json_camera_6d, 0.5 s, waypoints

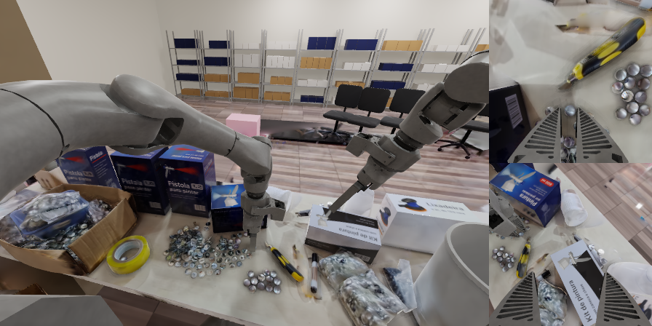R 312 115 621, -23 67 70, 76 -32 56, 119. L 30 296 716, -2 86 51, -7 51 -86, 27. Base. Camera 635, 1 -86 -51
{"right": {"position": [0.312, 0.115, 0.621], "rotation": [-0.603, -0.666, 0.439, 0.763, -0.322, 0.560], "gripper": 0.119}, "left": {"position": [0.030, 0.296, 0.716], "rotation": [0.997, 0.053, -0.053, -0.073, 0.511, -0.857], "gripper": 0.027}, "base": [0.000, 0.000, 0.000]}

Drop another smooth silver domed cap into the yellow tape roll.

{"right": {"position": [0.312, 0.114, 0.621], "rotation": [-0.602, -0.667, 0.439, 0.764, -0.319, 0.561], "gripper": 0.119}, "left": {"position": [0.032, 0.298, 0.715], "rotation": [0.997, 0.052, -0.061, -0.079, 0.507, -0.858], "gripper": 0.017}, "base": [0.000, 0.000, -0.001]}
